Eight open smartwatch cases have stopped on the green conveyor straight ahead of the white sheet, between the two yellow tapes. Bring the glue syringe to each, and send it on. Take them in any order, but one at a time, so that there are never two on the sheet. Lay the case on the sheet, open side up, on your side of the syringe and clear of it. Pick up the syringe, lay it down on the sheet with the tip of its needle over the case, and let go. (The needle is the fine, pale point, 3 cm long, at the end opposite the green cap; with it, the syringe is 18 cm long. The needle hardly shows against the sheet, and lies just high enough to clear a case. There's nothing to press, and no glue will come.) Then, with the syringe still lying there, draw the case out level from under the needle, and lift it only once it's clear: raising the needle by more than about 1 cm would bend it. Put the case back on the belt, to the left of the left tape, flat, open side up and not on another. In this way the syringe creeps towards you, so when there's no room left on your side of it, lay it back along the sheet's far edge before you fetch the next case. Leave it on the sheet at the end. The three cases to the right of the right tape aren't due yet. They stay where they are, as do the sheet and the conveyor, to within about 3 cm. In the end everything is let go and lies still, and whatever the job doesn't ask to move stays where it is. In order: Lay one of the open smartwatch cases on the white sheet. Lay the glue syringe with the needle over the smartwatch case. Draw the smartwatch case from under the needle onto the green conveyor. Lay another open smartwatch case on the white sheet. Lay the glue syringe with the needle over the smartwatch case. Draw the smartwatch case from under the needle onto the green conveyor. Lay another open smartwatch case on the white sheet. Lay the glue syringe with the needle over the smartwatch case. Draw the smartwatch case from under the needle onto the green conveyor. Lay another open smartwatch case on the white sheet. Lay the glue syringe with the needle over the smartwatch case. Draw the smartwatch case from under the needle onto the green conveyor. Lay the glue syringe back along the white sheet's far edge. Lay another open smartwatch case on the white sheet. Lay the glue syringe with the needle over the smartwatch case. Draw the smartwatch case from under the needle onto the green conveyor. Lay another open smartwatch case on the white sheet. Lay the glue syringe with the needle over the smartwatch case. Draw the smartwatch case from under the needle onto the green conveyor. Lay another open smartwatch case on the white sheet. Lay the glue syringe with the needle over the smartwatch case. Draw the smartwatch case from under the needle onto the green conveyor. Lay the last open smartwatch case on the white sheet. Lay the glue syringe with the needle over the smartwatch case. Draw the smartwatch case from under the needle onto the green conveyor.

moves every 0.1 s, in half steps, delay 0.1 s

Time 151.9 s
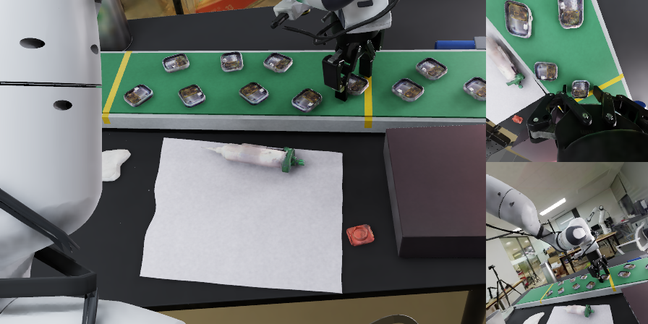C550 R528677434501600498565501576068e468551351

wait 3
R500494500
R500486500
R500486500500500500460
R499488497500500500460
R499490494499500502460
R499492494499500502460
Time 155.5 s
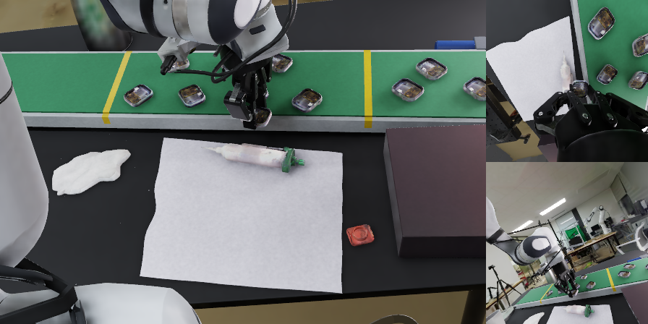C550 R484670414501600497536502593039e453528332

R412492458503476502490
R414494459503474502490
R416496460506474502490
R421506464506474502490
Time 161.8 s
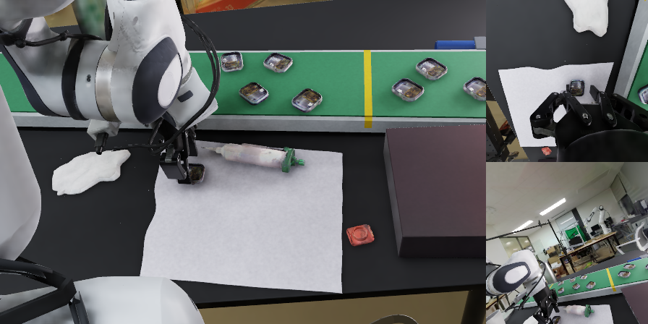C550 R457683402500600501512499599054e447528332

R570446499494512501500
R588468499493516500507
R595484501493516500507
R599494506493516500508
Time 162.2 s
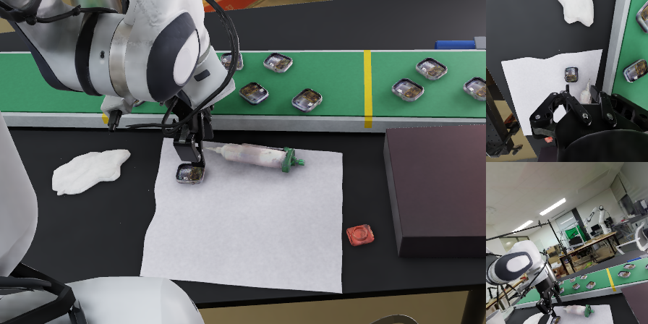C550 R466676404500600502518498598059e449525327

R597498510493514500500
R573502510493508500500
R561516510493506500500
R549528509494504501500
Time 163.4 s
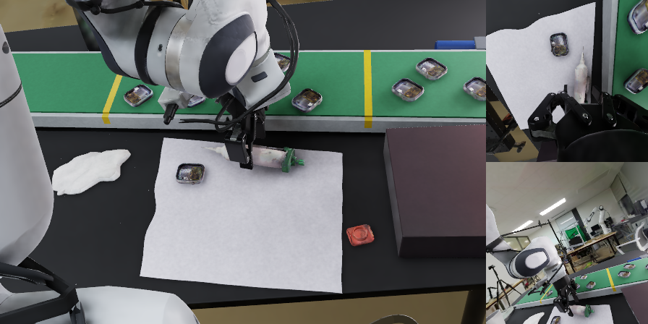C550 R484682405500600499530500596064e454530334

R511526509
R511522509
R511516509
R511512509
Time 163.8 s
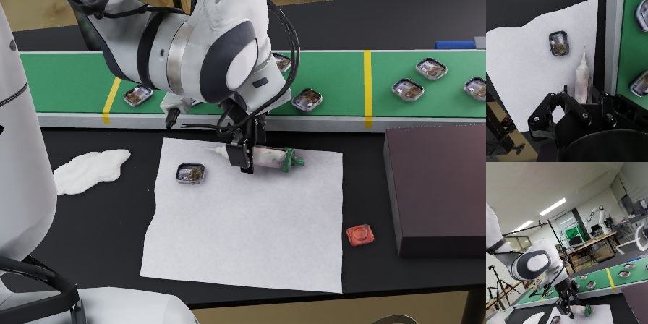C550 R484684405500600499530501596064e455532336

R509508508
R509508508
R508506506
R507506504
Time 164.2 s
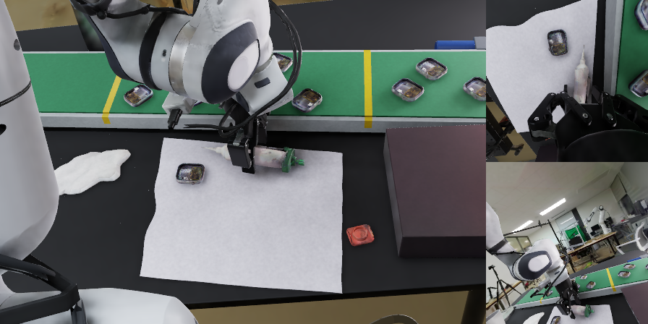C550 R485685406500600499529501596064e455532337

R503504502
hold
hold
hold
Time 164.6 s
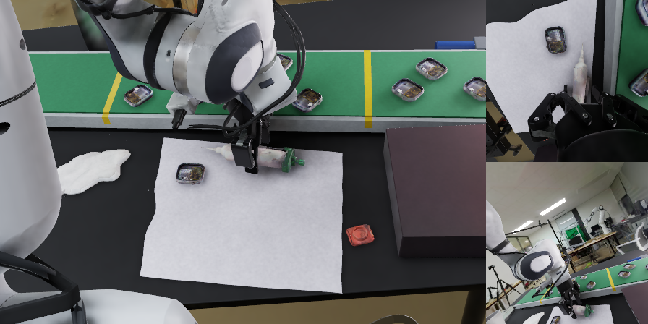C550 R486686406500600499529501596064e456533338

hold
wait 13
R498498499500500500460
R498498499500500500460
R498498499500500500460
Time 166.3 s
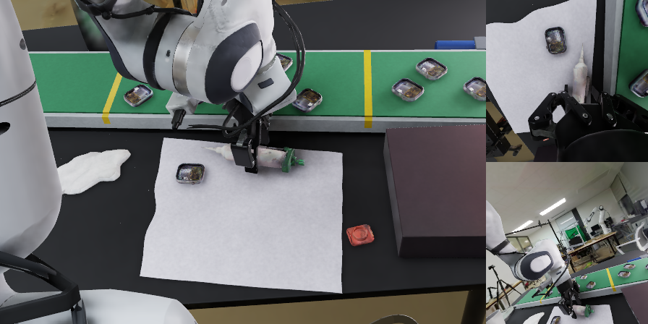C550 R486686406499600499529501596057e456533338

R498498499500500500460
R498498499500500500460
R498498499500500500466
R499498497500500500473
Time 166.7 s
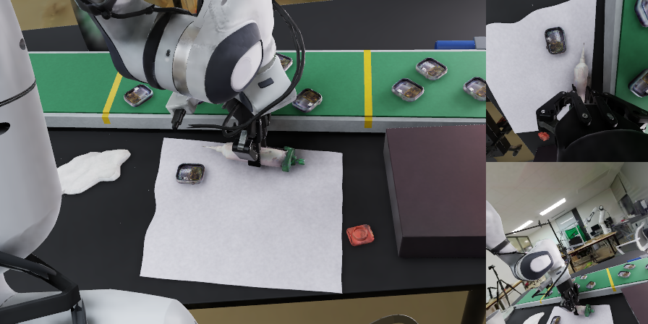C550 R486685406499600499529501596027e456533337

R499498497500500500473
R499498497500500500473
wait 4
R501480498
R499460497
R498452482500490500490
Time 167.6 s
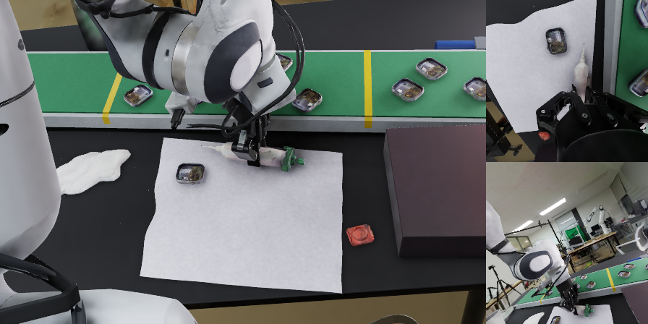C550 R485684406500600500529500596027e456532336

R493450464498480499490
R491472448496472499490
R492492444496472499490
R496506449496474499490
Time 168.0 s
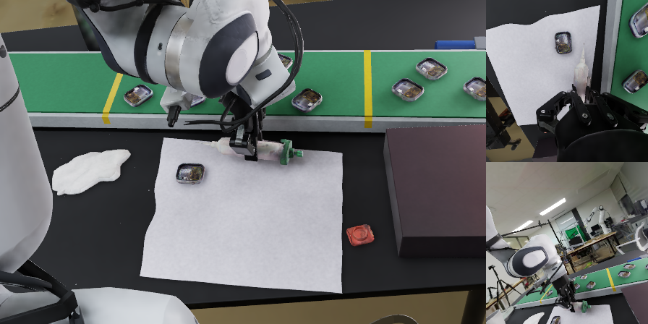C550 R484679403500600501522499598027e455528332

R501516467497482498490
R506520484499488497490
R507522497501492498490
R508524503501494498490
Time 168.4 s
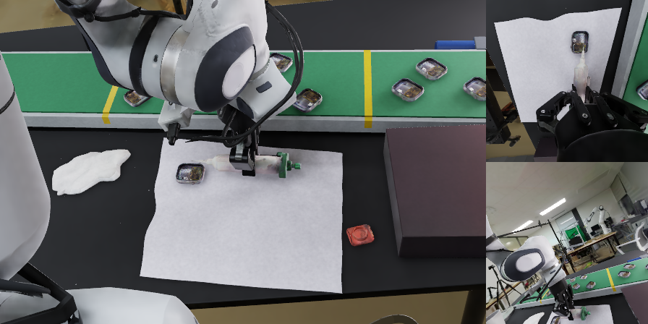C550 R483680397499600499515501599027e455527330

R508528506
R510532507
R509530508
R508526510
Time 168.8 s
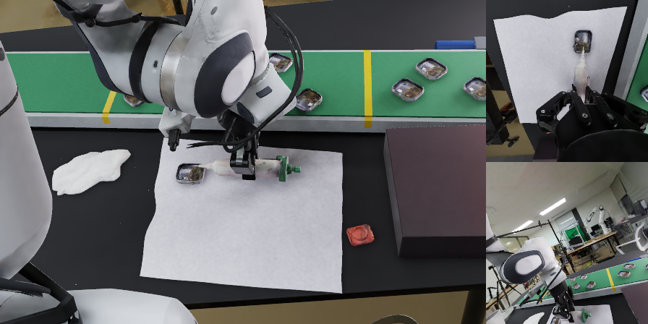C550 R483682396499600499513501599027e455527330

R508520510
R507516512
R508514513
R508514513
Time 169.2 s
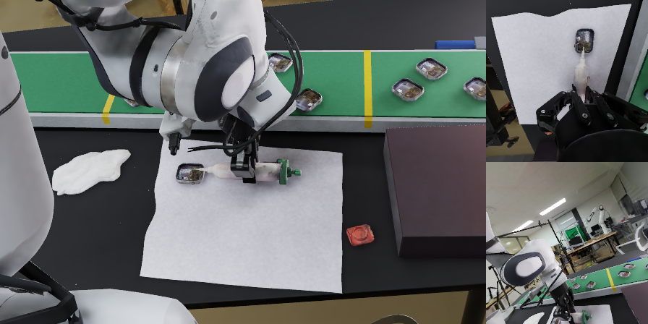C550 R483683396500600499513502599027e455528332

R507514512
R505510511
R503508509
R502502508
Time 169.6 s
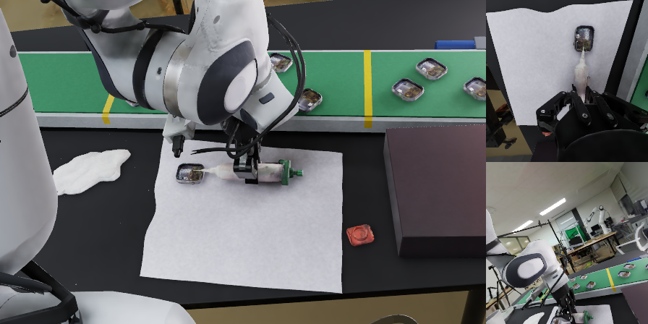C550 R484685397500600499512501599027e456529333

R499500504
hold
hold
R499498497
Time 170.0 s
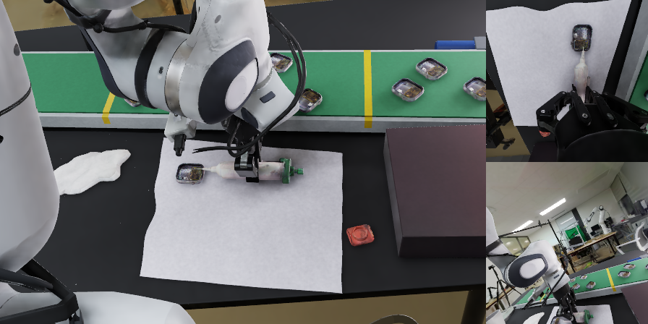C550 R484685398500600499512501599027e456530334

R499498497
R499498497
R499498497
R499498497
R499498497
R499498497
R499498497
R499498497
R499498497
R499498497
R499498497
R499498497
R499498497500500500534
R499498497500500500534
R499498497500500500534
R499498497500500500526
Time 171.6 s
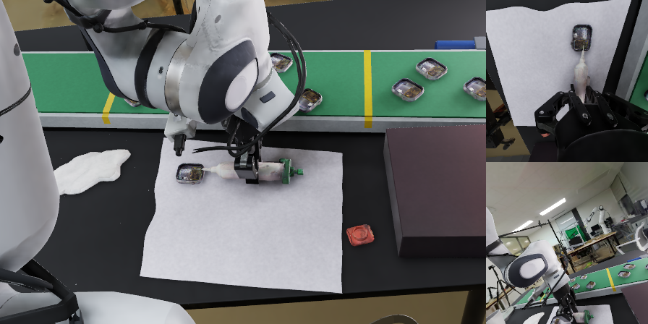C550 R484685398500600499512501599038e456530334

R499498497500500500517
R499498497500500500509
R499498497
hold
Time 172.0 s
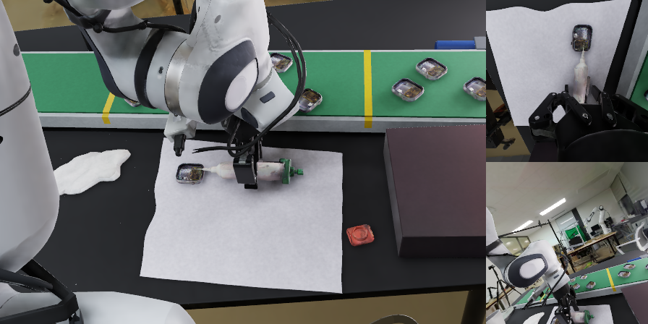C550 R484685398500600499512501599060e456530333

hold
hold
hold
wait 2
R477498502500500500512
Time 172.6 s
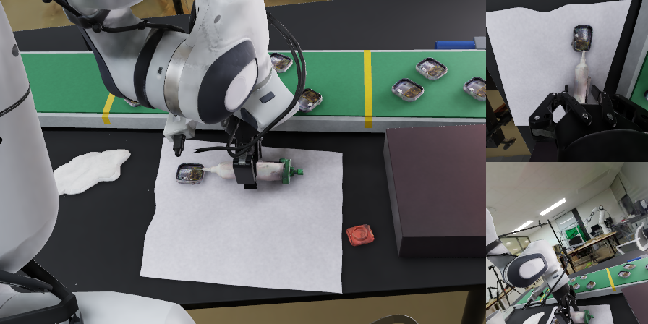C550 R484685398500600499512501599060e456529333

R453494505500500500512
R425494508500500500526
R407494510500502500517
R425496508500504500516
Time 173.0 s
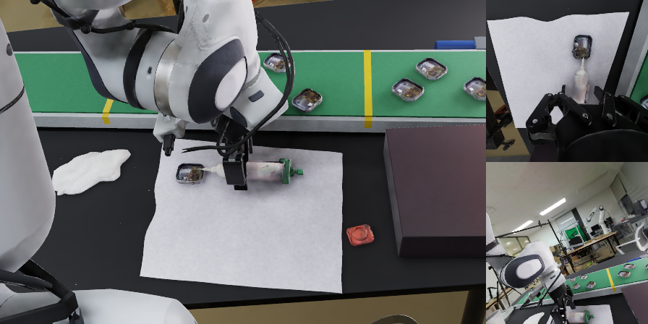C550 R478684398500600499511501599076e454529333

R432500505500504500508
R443502505
R446504505
R453504505
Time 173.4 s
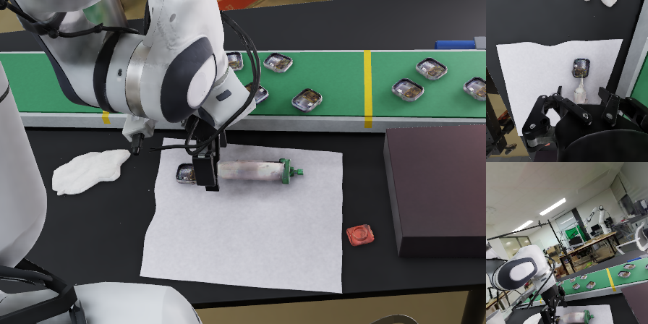C550 R468684399499600499510501599088e450528332

R458506505
R465508505
R469508506
R471508507501506498500
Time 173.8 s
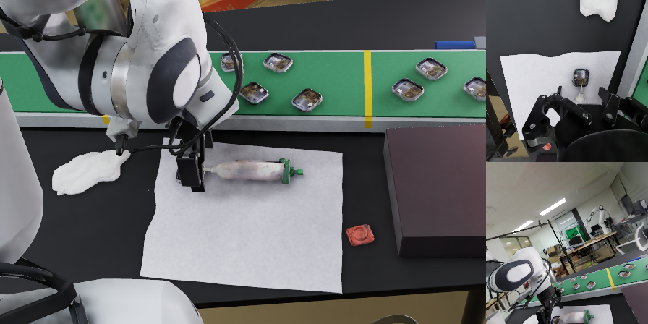C550 R463685399499600499510501600088e448528332

R471510507501506498500
R471510507
R473512508
R478512507
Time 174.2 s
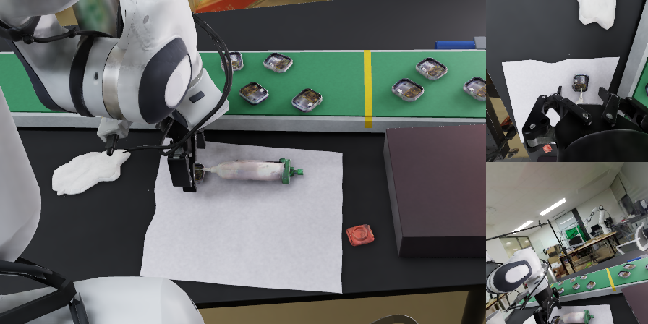C550 R460685399499600499510502599088e447528332

R486512507
R491512506
R494512506
R494512506
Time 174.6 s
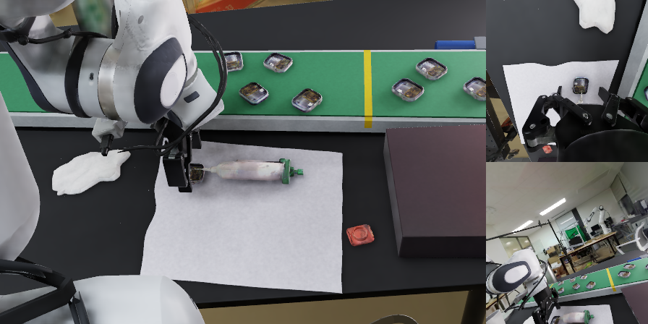C550 R458685400499600498511502599088e446529332

R494512506
R497510505
R499508504
R501504506
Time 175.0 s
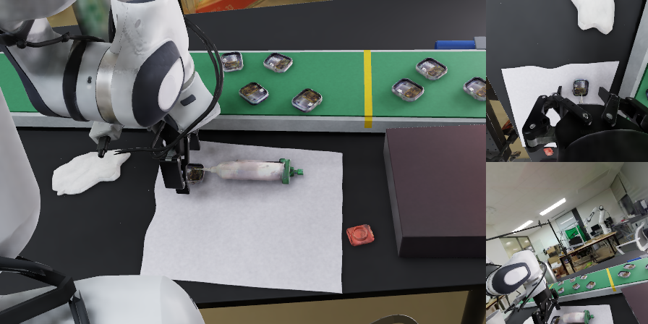C550 R457686400499600499513501599088e446529333

R501500506
R501498506
R501498506
R499498504
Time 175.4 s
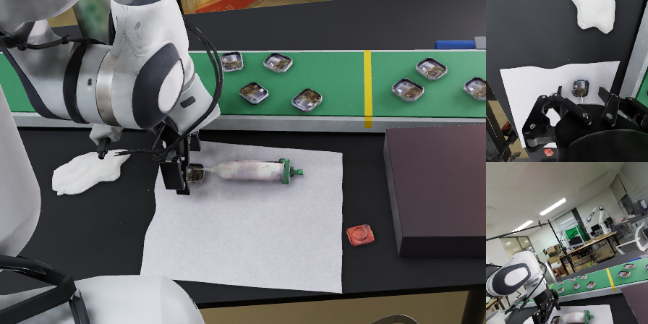C550 R458686400500600499513501599088e446529333

hold
hold
hold
hold
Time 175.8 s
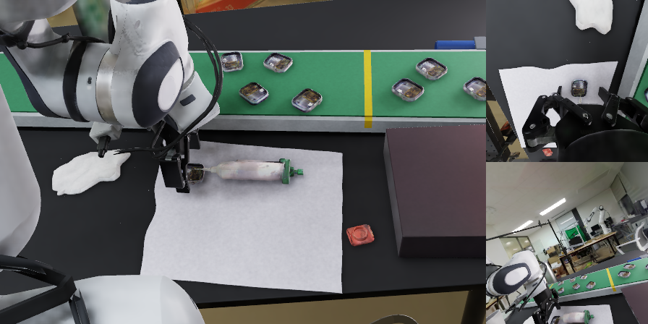C550 R457686401500600500513500599088e446529333

hold
R501500498500500500460
R501500498500500500460
R501500498500500500460
R501500498500500500460
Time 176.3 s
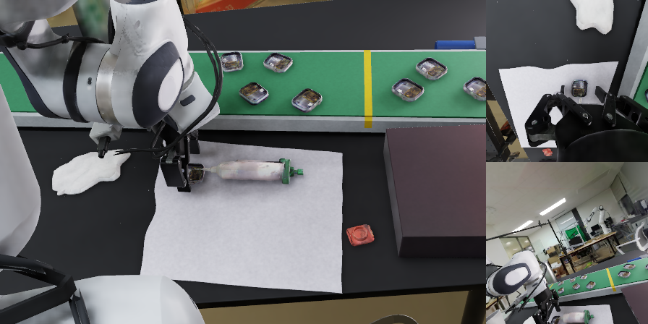C550 R457686400500600500512500599072e446530333

R501500498500500500460
R501500498500500500460
R501500498500500500460
R501500498500500500460
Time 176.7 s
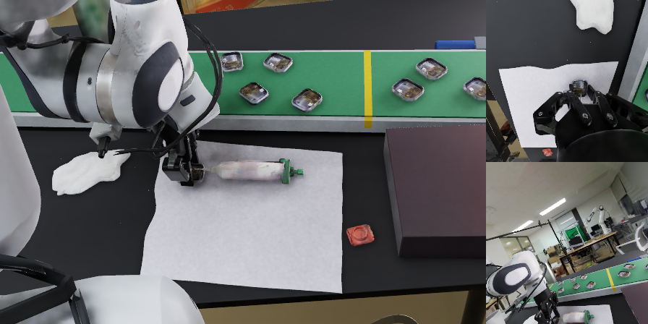C550 R457686400500600500512501599040e446530333

R501500498500500500461
R501500498500500500461
R501500498500500500461
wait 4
R487496501
R473494504
R451492505
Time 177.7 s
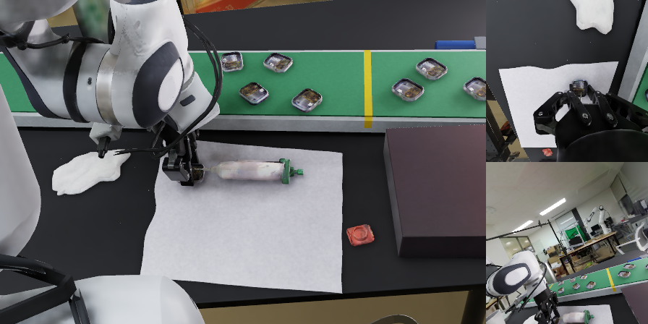C550 R457686400500600499513501599039e445530333

R430490508
R417486512
R413480514
R427458516
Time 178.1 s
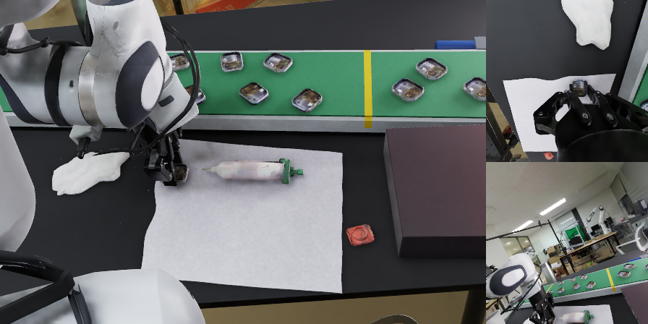C550 R449686401500600500512500599039e442529333

R441436516
R454414518
R462400518
R456402523
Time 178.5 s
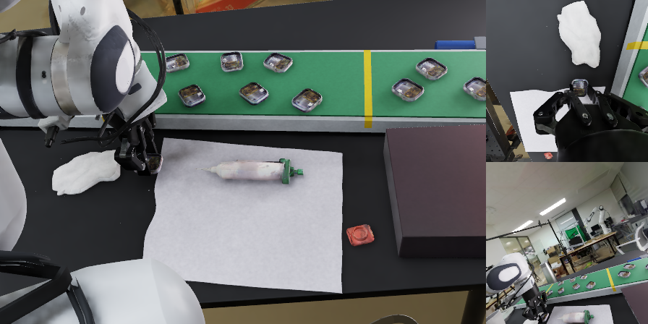C550 R440680404501600500512500599039e439528329

R447410529
R436432539
R430452547
R427472555
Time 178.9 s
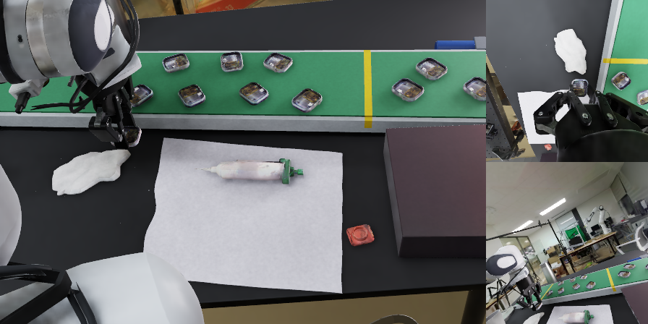C550 R432669409500600501512499599039e439524324

R427486559
R423496564
R421504568
R420506569
